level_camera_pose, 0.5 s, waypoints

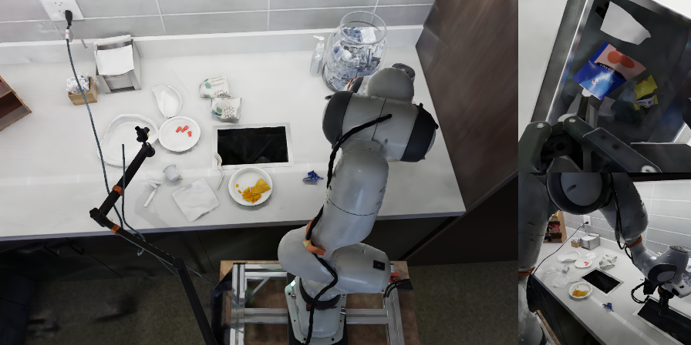R 405 1218 763, 0 100 0, -43 0 91, 87. Camera 1257, 0 89 45, 100 0 0
R601804441500600500457500591087

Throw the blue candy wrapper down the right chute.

R601805441500600500457500590089
